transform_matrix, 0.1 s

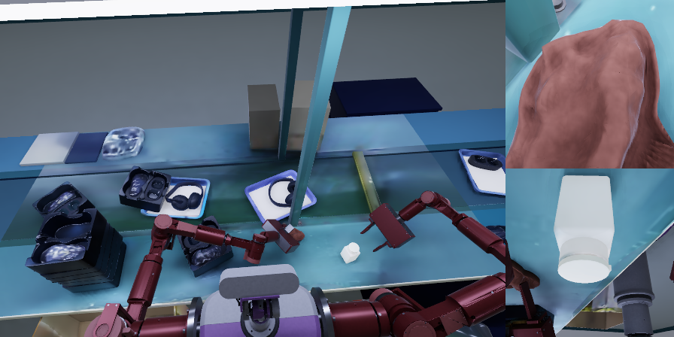R 337 -510 135, -14 53 -84, -96 -28 -1, 79. L 435 -193 49, 38 -56 -74, -83 -56 0, 92. Camera -128 17 1215, 65 -4 -76, -7 -100 -1
right matrix: 0.242 -0.960 -0.143 0.337 -0.801 -0.281 0.528 -0.510 -0.547 -0.013 -0.837 0.135; gripper: 0.079
left matrix: 0.412 -0.829 0.379 0.435 -0.614 -0.560 -0.556 -0.193 0.673 -0.004 -0.739 0.049; gripper: 0.092

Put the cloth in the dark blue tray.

right matrix: 0.240 -0.960 -0.144 0.336 -0.801 -0.280 0.529 -0.509 -0.549 -0.011 -0.836 0.134; gripper: 0.080
left matrix: 0.413 -0.828 0.379 0.435 -0.614 -0.560 -0.556 -0.193 0.673 -0.003 -0.740 0.041
